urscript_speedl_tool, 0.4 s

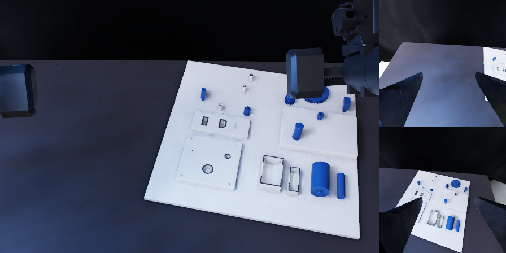R 213 440 479, -6 66 75, 100 -1 8, 86. L -285 432 432, -8 63 77, 100 1 9, 86. Camera 723, 0 76 65, 100 0 0

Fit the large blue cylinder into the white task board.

speedl(in_tool([-0.096, 0.014, 0.068, -0.06, -0.25, 0.11]), a=5) # right
rq_move(112) # right
speedl(in_tool([0.000, 0.000, 0.000, 0.00, 0.00, 0.00]), a=5) # left
rq_move(1) # left
